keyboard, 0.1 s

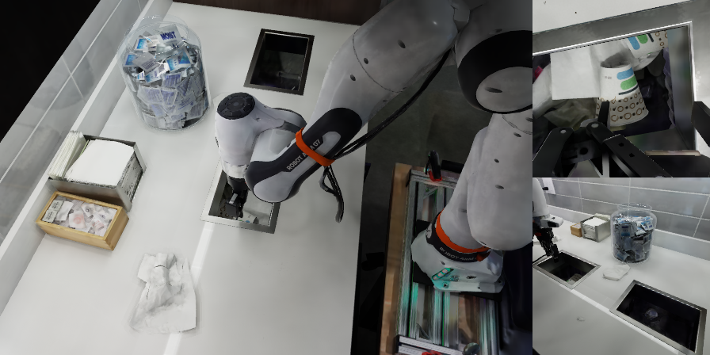R -52 886 507, 1 100 -1, -38 -1 -92, 77. Camera 905, 0 84 55, 100 0 0

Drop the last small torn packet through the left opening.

> a1 z12
